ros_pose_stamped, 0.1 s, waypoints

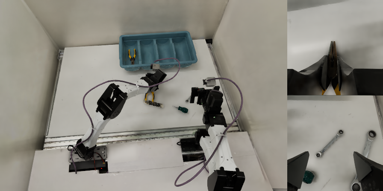R 252 -338 147, 91 -8 -39, -6 -100 7, 85. L 411 -83 19, 70 -6 -71, -15 -99 -6, 20. Camera -179 10 979, 47 -3 -88, -9 -100 -1
right_pose: {position: {x: 0.2521, y: -0.3384, z: 0.1468}, orientation: {x: 0.835, y: -0.007, z: 0.548, w: 0.046}}
right_gripper: {position: 0.0850}
left_pose: {position: {x: 0.4114, y: -0.0826, z: 0.0195}, orientation: {x: -0.920, y: 0.081, z: -0.383, w: 0.000}}
left_gripper: {position: 0.0203}

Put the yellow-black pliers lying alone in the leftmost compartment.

right_pose: {position: {x: 0.2521, y: -0.3384, z: 0.1471}, orientation: {x: 0.835, y: -0.007, z: 0.549, w: 0.046}}
left_pose: {position: {x: 0.4161, y: -0.0868, z: 0.0518}, orientation: {x: -0.914, y: 0.073, z: -0.399, w: -0.011}}
left_gripper: {position: 0.0000}
